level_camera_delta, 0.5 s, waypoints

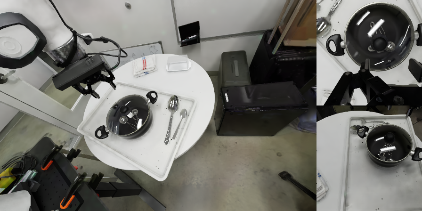R -302 312 323, 0 100 0, -89 0 -45, 70. Camera 604, -22 80 56, 97 26 0

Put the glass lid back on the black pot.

done
